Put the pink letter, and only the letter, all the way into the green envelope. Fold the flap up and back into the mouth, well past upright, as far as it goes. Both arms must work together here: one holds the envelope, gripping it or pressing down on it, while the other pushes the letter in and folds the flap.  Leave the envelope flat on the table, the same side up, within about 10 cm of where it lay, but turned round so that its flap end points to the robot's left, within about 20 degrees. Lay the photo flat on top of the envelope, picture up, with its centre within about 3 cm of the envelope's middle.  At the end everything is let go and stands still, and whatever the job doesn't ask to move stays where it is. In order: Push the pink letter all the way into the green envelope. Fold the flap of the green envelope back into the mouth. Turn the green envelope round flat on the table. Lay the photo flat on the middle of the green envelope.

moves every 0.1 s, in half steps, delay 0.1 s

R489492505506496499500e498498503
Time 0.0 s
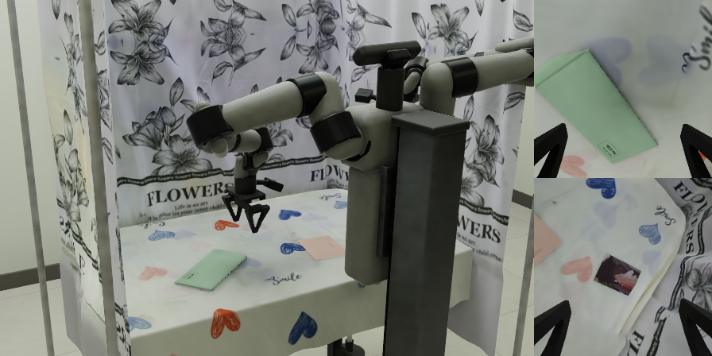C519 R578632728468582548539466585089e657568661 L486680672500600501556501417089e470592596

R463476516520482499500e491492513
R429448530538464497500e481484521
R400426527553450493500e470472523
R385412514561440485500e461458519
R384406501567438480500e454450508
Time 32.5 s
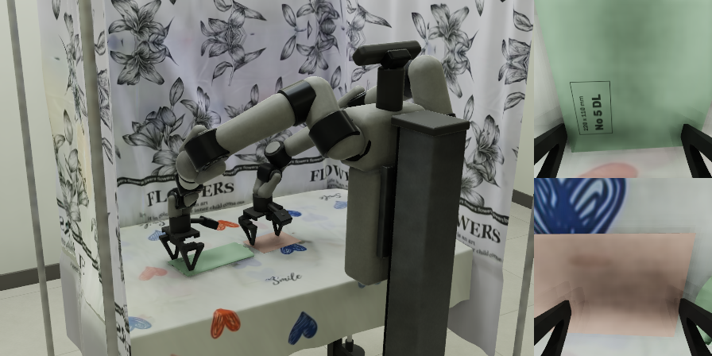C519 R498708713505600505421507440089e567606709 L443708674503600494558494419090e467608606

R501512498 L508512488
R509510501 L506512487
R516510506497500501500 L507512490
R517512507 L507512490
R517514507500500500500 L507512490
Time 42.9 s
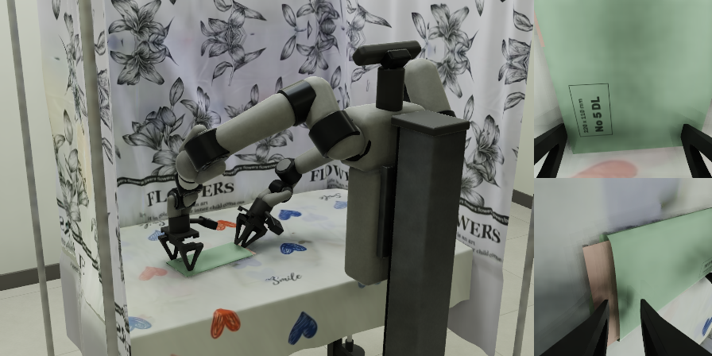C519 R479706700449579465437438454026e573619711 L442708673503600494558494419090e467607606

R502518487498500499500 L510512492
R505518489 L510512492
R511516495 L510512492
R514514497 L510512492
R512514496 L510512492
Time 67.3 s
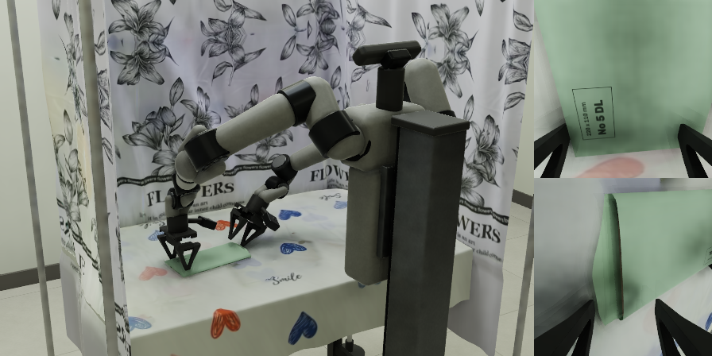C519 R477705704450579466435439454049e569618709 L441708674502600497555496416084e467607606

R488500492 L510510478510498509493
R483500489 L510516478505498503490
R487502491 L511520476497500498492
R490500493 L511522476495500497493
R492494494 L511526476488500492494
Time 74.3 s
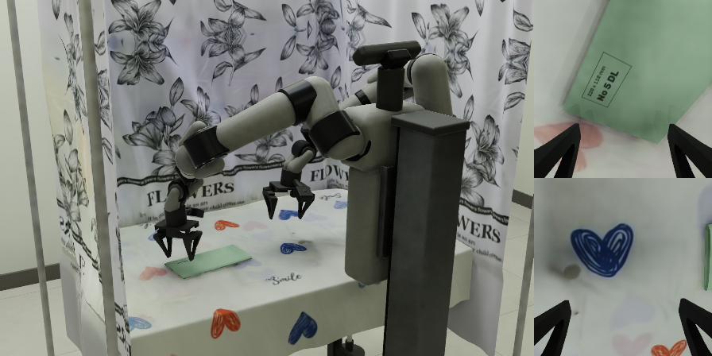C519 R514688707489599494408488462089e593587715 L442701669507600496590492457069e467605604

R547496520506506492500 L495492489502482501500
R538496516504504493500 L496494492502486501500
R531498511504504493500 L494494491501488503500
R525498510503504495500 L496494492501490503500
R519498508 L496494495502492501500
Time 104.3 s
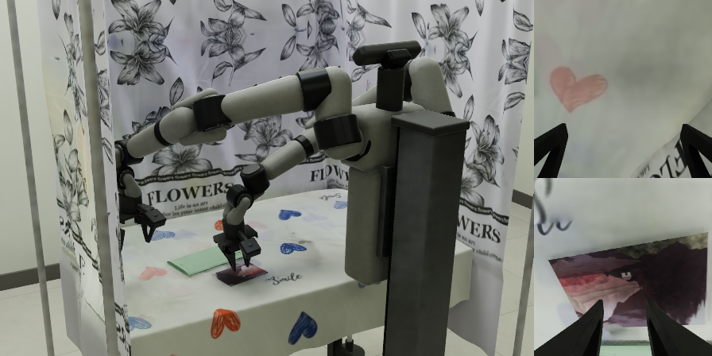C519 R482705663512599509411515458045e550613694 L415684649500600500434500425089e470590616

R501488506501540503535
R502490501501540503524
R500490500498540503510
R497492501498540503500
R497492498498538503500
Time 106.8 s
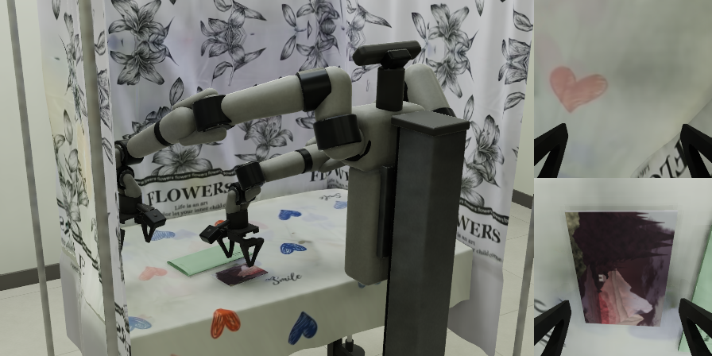C519 R481701664505600495436507576089e550627690 L415684649500600500434500425089e470590616

R496498502
hold
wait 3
R502518497
R503538495
R506544494
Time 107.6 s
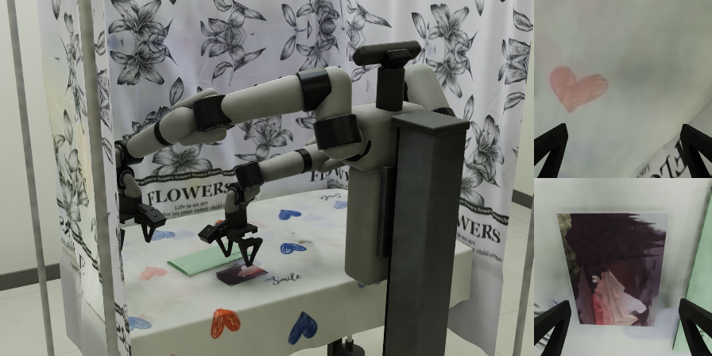C519 R480702665504600496436505576089e550628689 L415684649500600500434500425089e470590616

R507540493
R503524495
R503518495
R508512488
R515512481
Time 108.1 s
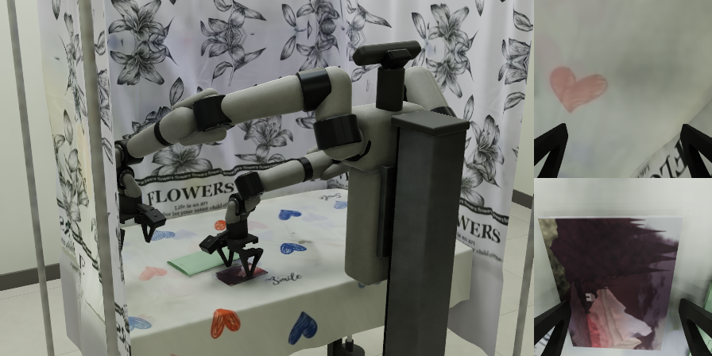C519 R481709665504600496436506577089e551632687 L415684649500600500434500425089e470590616

R521516476503500499500
R525518471503500502500
R520516477503500502500
R518518488e506510499
R513518502503500499500
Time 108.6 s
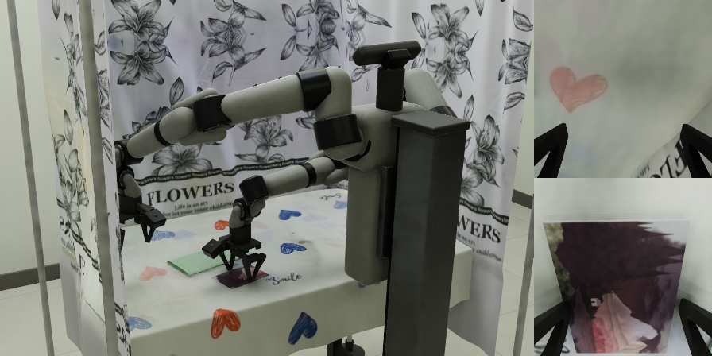C519 R482709660499600499435501576089e552635686 L415684649500600500434500425089e470590616

R514516505503500499500
R514514505504500498495
R517516504502500497495
R517516504502500497495
R516516506
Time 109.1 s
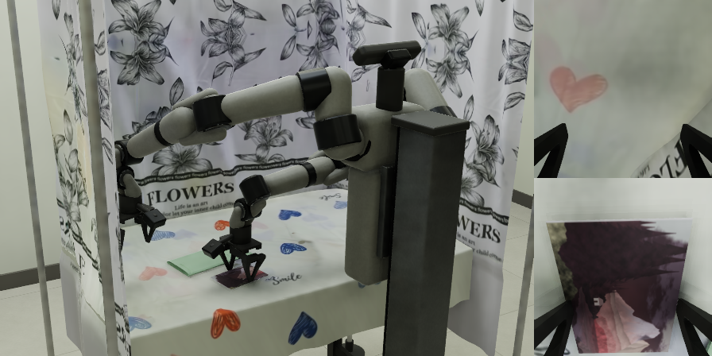C519 R482709660498600500435499576085e552635686 L415684649500600500434500425089e470590616

R516516506502502497495
R516516506502502497495
R516516506504502498495
R514516507506502499495
R514516507506500502495e505502503
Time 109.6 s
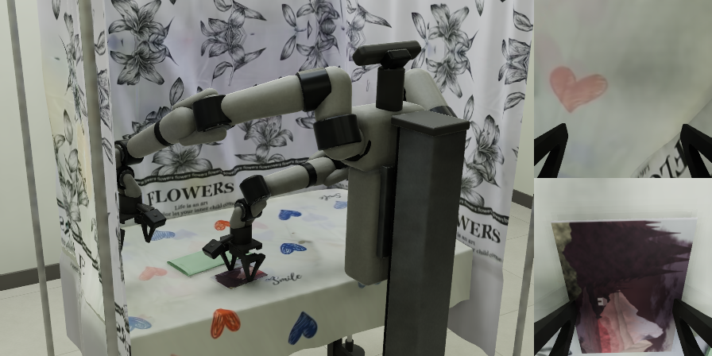C519 R482709659498600500435498576078e552635686 L415684649500600500434500425089e470590616

R513514509509500504495e507502504
R516510508514500507495
R519508508521500512495
R521504502526502515495
R521502502527502518495
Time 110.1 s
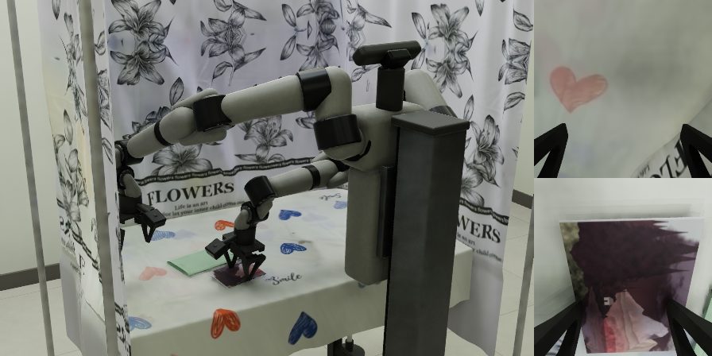C519 R481707660487598513436482575068e553637686 L415684649500600500434500425089e470590616

R520500499527502518495
R519500496525500517495
R516504494514500507495
R514508497503500499495
R510508499498500496495
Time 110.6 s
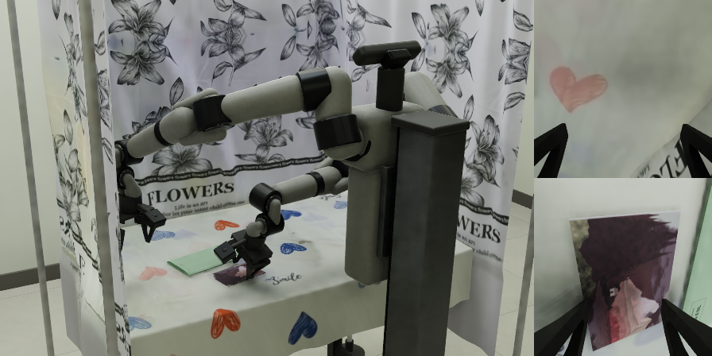C519 R483706660473591531441459570059e555641684 L415684649500600500434500425089e470590616

R508506498499500497495
R500500500500500500495
R500500500500500500495
R500500500500500500495
R503502499500500500495
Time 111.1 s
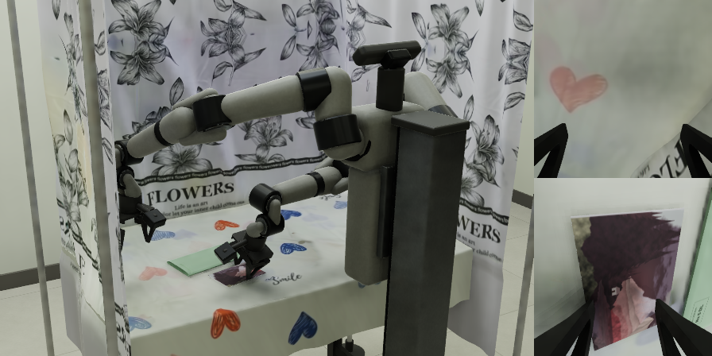C519 R483706660473591531441459570049e555641684 L415684649500600500434500425089e470590616

R503502499500500500495
R502500501500500500495
R502502501501500498495
R502502501501500498495
R501500498500500500495
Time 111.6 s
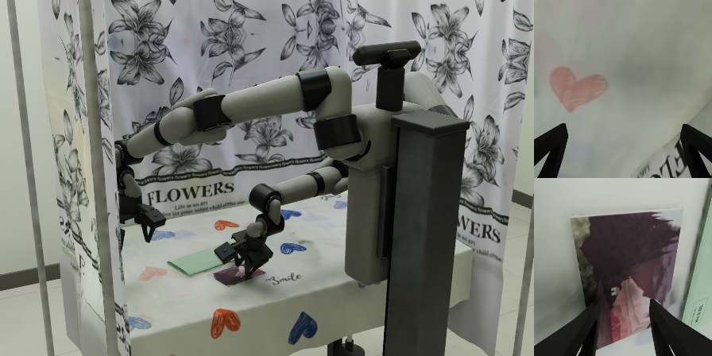C519 R483706660473591531441459570040e555641684 L415684649500600500434500425089e470590616

R503500499500500500495
R500500500500500500495
R500500500500500500495
R500500500500500500495
R500500500500500500495
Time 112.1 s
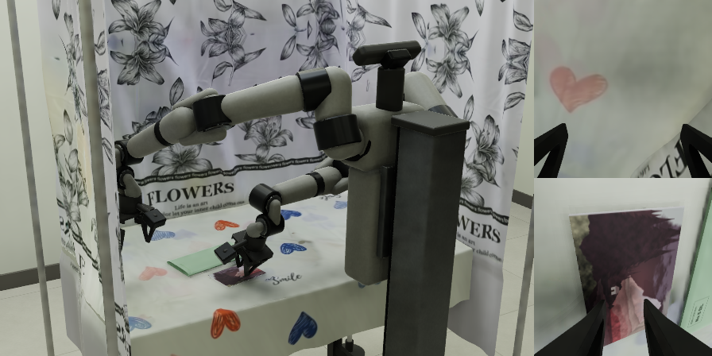C519 R484706660473591532441459570030e555641684 L415684649500600500434500425089e470590616

R500500500500500500495
R500500500500500500495
R500500500500500500495
R500500500500500500495
R500500500500500500495
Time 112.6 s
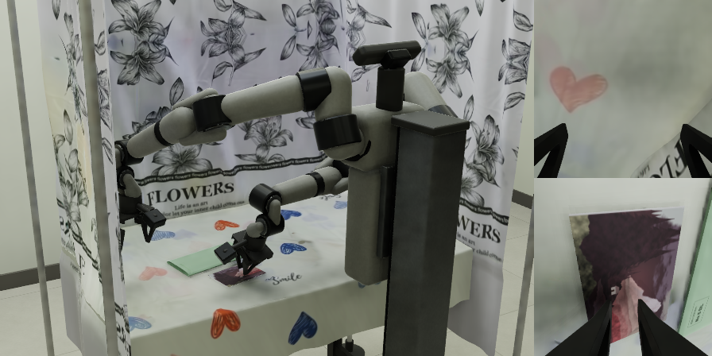C519 R484706660473591532441459570020e555641684 L415684649500600500434500425089e470590616

R500500500500500500495
R500500500500500500495
R500500500500500500495
R500500500500500500495
R500500500500500500495
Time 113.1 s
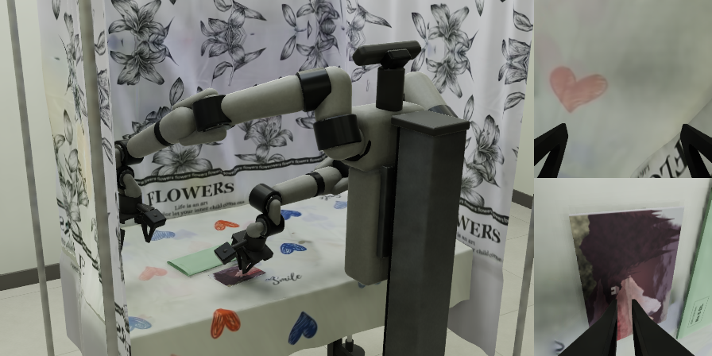C519 R484706660473591532441459570010e555641684 L415684649500600500434500425089e470590616

R500500500500500500495
R500500500500500500495
hold
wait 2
R496490502490500491500
R493480507479500481500
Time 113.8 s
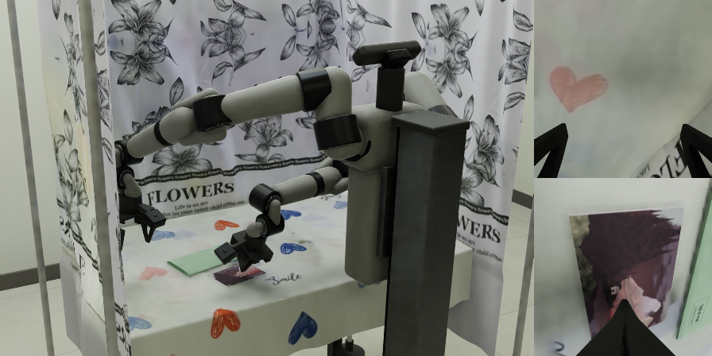C519 R484706660475592531441460570000e555639685 L415684649500600500434500425089e470590616

R485476512474500478540
R481476511475498480540
R487486508475498480540
R486488510477500480540
R489492505485500487540
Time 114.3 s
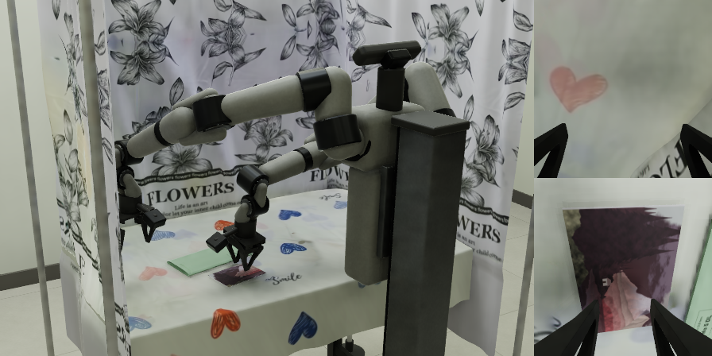C519 R482704663492599510436488576049e548623689 L415684649500600500434500425089e470590616

R490490501485498487534
R492492497478498483517e477442484
R491490506483500486506e480448484
R493490503493500496500
R498496492
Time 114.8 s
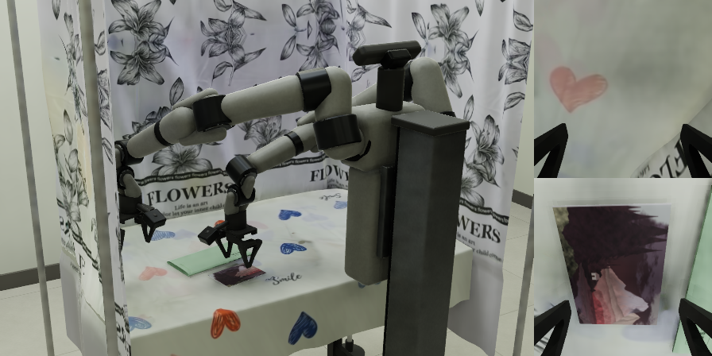C519 R480702666504600497436505577089e544612687 L415684649500600500434500425089e470590616

R501498488
R499498490
R501500491
R501500491
R501500496
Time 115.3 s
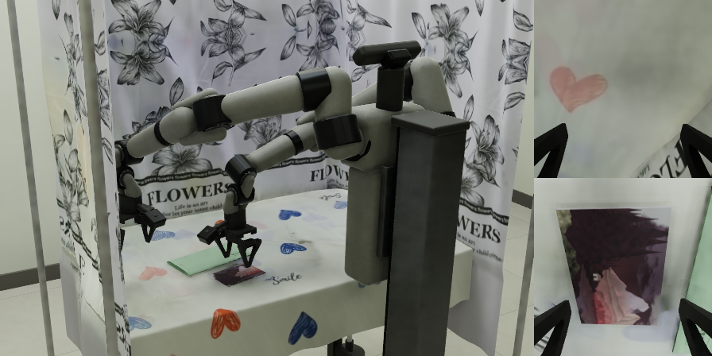C519 R480702665504600496436505577089e544611687 L415684649500600500434500425089e470590616

hold
hold
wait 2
R501514496499498497500
R500530493496498495500
R498532496
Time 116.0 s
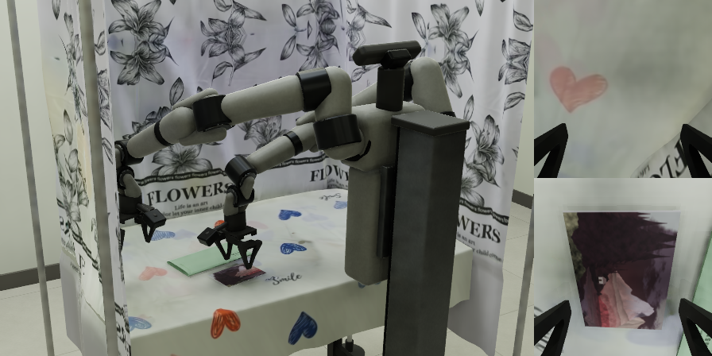C519 R480704663506600494435508576089e543611686 L415684649500600500434500425089e470590616

R497526501
R497518501
R500516500
R501510503
R502508504
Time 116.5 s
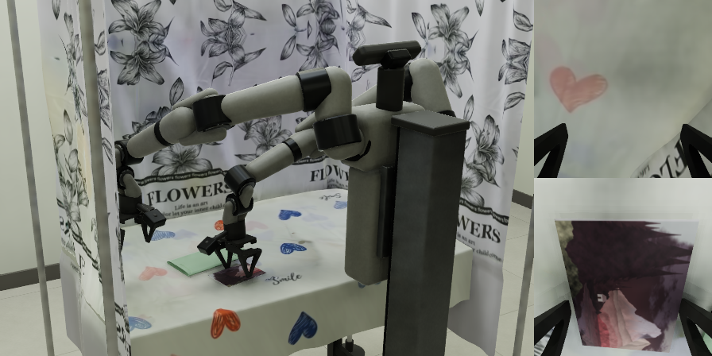C519 R480708662507600493435510576089e543614684 L415684649500600500434500425089e470590616

R507508497
R510508492e512522511
R511508491e512522511
R515508488499502502500
R515506488
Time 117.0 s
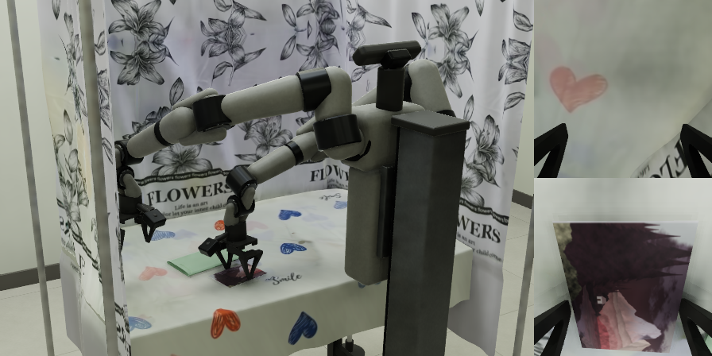C519 R481709661505600495434507575090e543617685 L415684649500600500434500425089e470590616

R515506488500502500500
R513508495502502501500
R508510498503502502500
R506508502
R506506502
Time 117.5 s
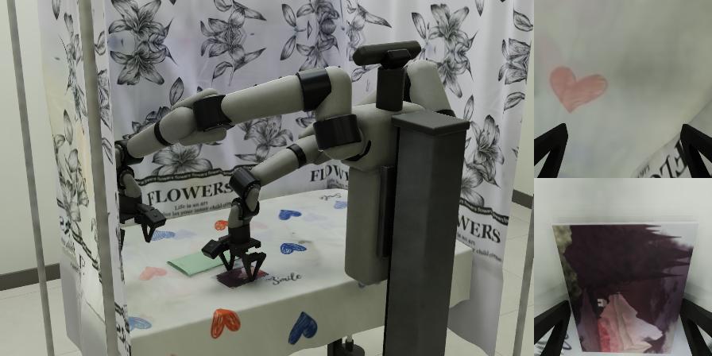C519 R482709659502600497434504575090e545619686 L415684649500600500434500425089e470590616

R507506500
R506506502
R506506502
R506506502
R506506502
R506506502
R506508502502502501500
R506508502503502502500
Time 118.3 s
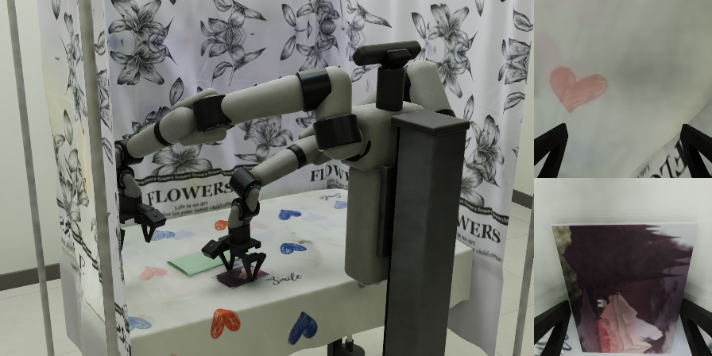C519 R482709659502600498434503575090e545619686 L415684649500600500434500425089e470590616

R506508502
R506506502
R506506502
R506506502
R506506502
R506506502
R506506502
R506506502
R507506500502500501500
R507508500
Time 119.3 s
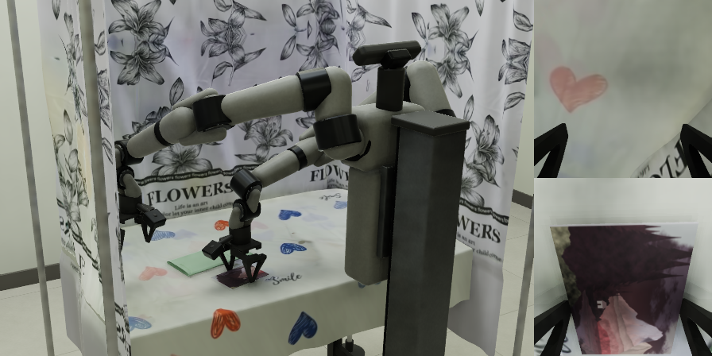C519 R482709659501600499434501575090e545620686 L415684649500600500434500425089e470590616

R506508502
R506508502
R507506500
R507506500
R506506502
R508508503
R506508502
R506508502
R507506500
R507506500500502500495
R507506500501502498495
R506508502501500498495
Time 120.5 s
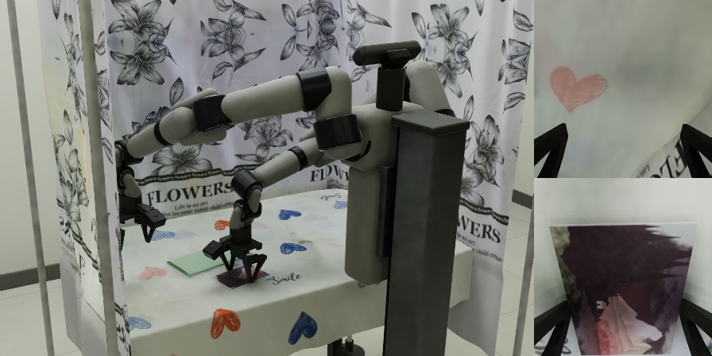C519 R482710659500600499434500575088e546621686 L415684649500600500434500425089e470590616

R504506501501500498495
R506506502501500498495
R506506502502500501509
R506504502505500503500
R505502503508500506500e505506503
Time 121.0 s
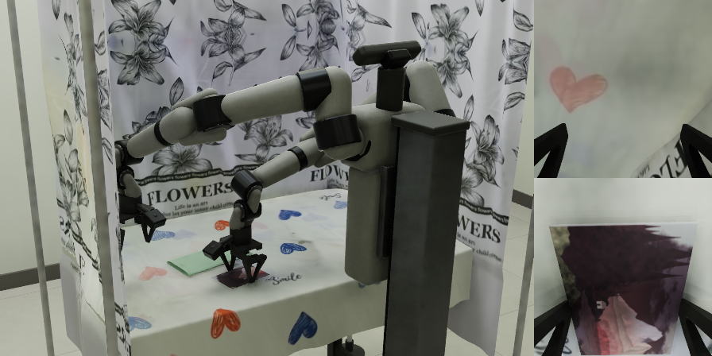C519 R482709659499600500434500575088e546621686 L415684649500600500434500425089e470590616

R506500502515500513500
R508494503524500518500
R508494503529500522500
R506496502526502522500
R506496502526502522500
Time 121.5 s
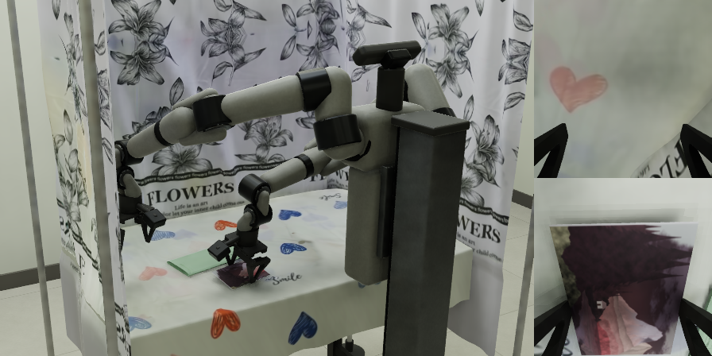C519 R483707659485598516436478573088e549628687 L415684649500600500434500425089e470590616

R507496500526502522500
R506500502515500513500
R505504503505500503500
R503506507
R503506507
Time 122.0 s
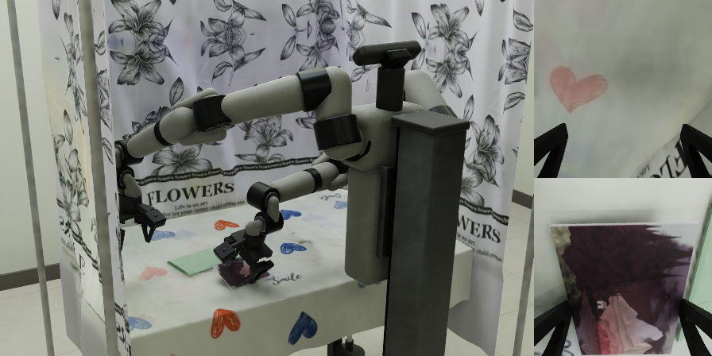C519 R483705658474592529439461569088e553637685 L415684649500600500434500425089e470590616

R500500500
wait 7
R493492510498500499500
R486482517495500497500
R474478531491500492500
R460474548491502492500e472428520
R451476559490502491500e468414512
R443476560488500492500
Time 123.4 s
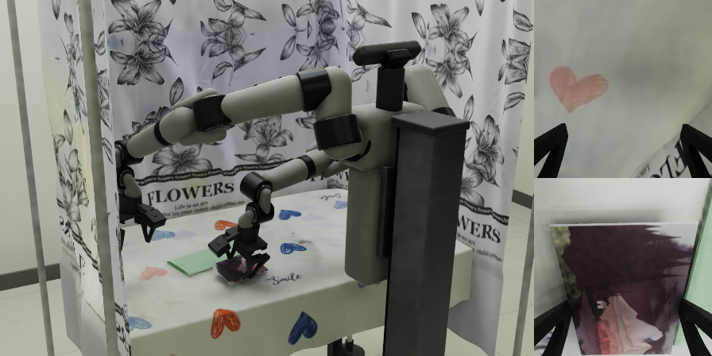C519 R481704663484597519437475574088e549627688 L415684649500600500434500425089e470590616

R443480567491500492500
R444484566491500492500
R460486541
R467490535498498496500
R464496531494498494500
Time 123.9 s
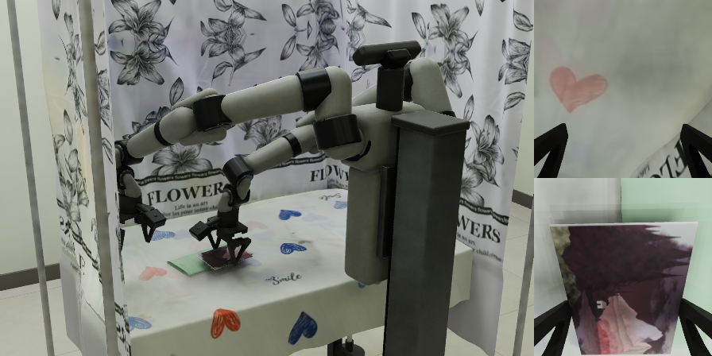C519 R471703676493599508437489577088e543612685 L415684649500600500434500425089e470590616

R464496539496500495500
R471498529496498495495
R472500517494498494495
R500500500500500500495
R500500500500500500495
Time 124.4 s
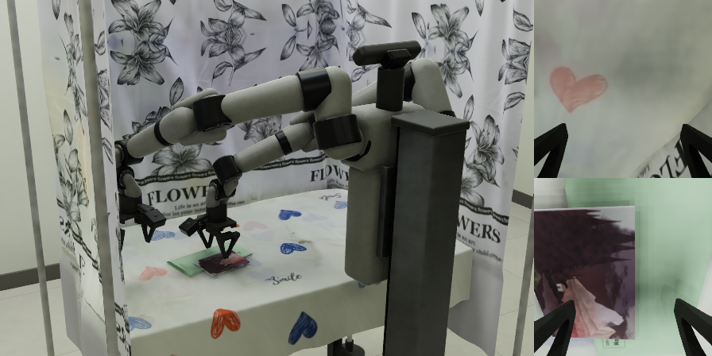C519 R465704683499600501437498578081e538609677 L415684649500600500434500425089e470590616

R496498509500500500495
R494496530507502500495
R494496501503498502495
R494496498503498502495
R494496501503498502495
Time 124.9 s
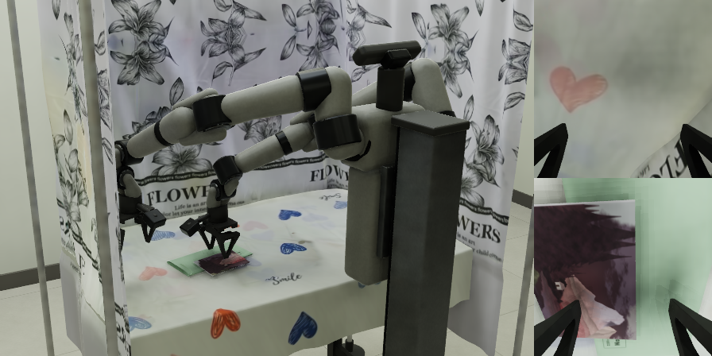C519 R466704684500600501438499578072e538609677 L415684649500600500434500425089e470590616

R495496504503500502495
R497496501502500501495
R498498503502500501495
R496498502502498501495
R498498503502500501495
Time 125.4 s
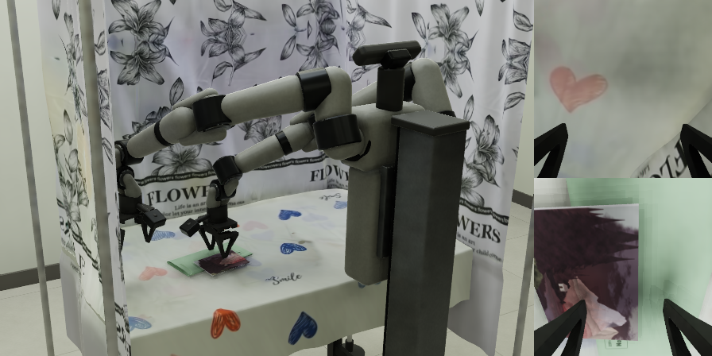C519 R466704683500600501438499578062e538609677 L415684649500600500434500425089e470590616

R499498502502500501495
R500500500500500500495
R500500500498500499495
R500500500498500499495
R501500498500500500495
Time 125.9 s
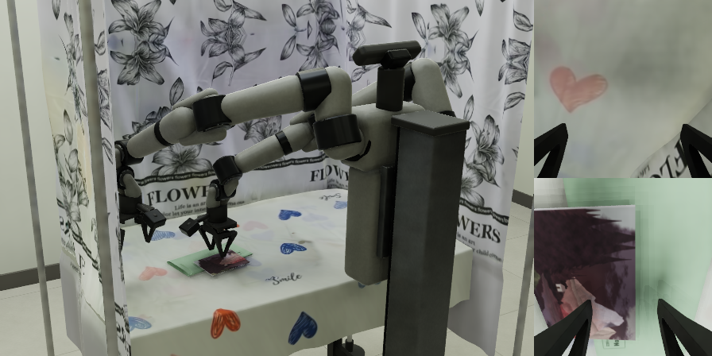C519 R465704684499600502438498578053e538609677 L415684649500600500434500425089e470590616

R501500496500500500495
R501500498498500499495
R501500503500500500495
R500500500500500500495
R500500500500500500495
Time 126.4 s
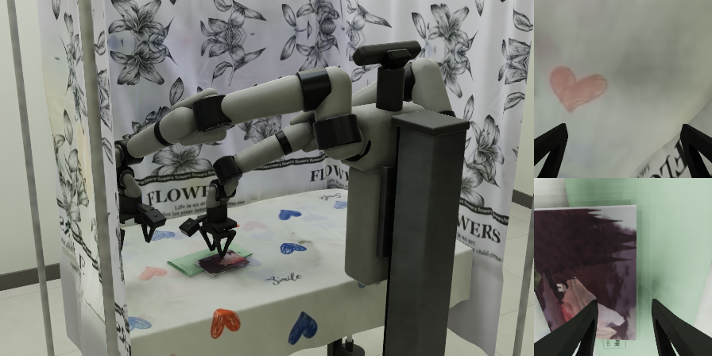C519 R465704684499600501437498578043e538609677 L415684649500600500434500425089e470590616

R500500500500500500495
R500500500500500500495
R500500500500500500495
R500500500500500500495
R500500500500500500495
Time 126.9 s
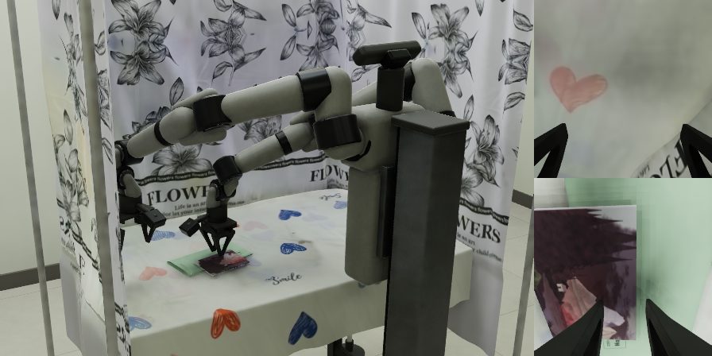C519 R465704684499600501437498578033e538609677 L415684649500600500434500425089e470590616

R500500500500500500495
R500500500500500500495
R500500500500500500495
R500500500500500500495
R500500500500500500495
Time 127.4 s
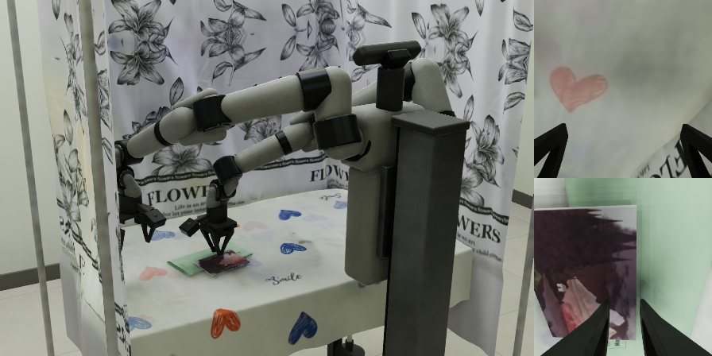C519 R465704684499600501437498578024e538609677 L415684649500600500434500425089e470590616

R500500500500500500495
R500500500500500500495
R500500500500500500495
R500500500500500500495
R500500500500500500495
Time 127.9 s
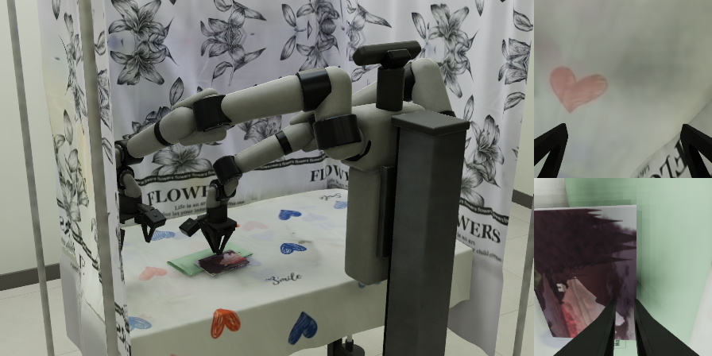C519 R465704684499600501437498578014e538609677 L415684649500600500434500425089e470590616

R500502500500500500495
R500500500500500500495
R500500500500500500495
hold
hold
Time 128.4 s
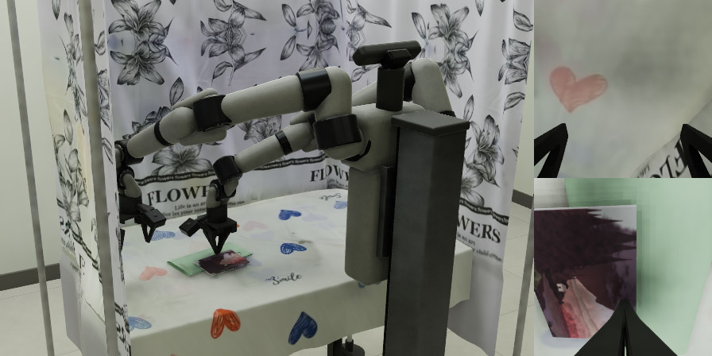C519 R465704684499600501437498578000e538609677 L415684649500600500434500425089e470590616

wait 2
R496494488510494507540
R495486475522490515540
R511486466524492518540
R527490475522498517540
R534500492518504512540
